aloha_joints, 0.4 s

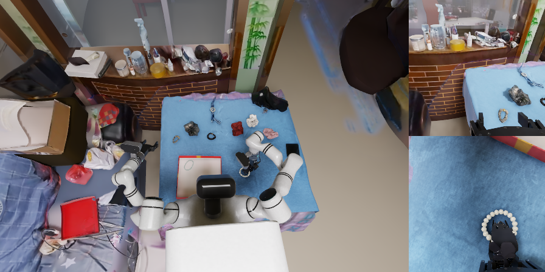R joints 45 87 -122 -74 -118 -93 99, 312 -271 46, -10 -9 -99, 88 45 -13, 32. L joints -9 -115 45 115 129 90 -152, 420 319 231, 79 -24 -56, -25 -97 5, 64. Camera -157 28 1395, 46 -1 -89, -6 -100 -2
[-0.164, -2.009, 0.778, 2.015, 2.243, 1.568, -2.645, 1.00, 0.787, 1.524, -2.132, -1.291, -2.058, -1.620, 1.728, 0.50]

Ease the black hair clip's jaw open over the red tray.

[-0.088, -2.043, 0.763, 1.967, 2.093, 1.572, -2.842, 1.00, 0.726, 1.364, -1.965, -1.446, -1.894, -1.694, 1.722, 0.00]
